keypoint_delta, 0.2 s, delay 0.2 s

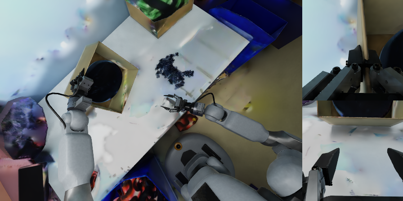R -4 779 123, -92 28 27, 29 1 96, 71. L -423 583 270, -14 30 94, 51 84 -19, 4. Camera 932, -10 98 16, 99 11 0

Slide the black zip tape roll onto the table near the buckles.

R491505503502498501497497493 L493503504500494502505501500
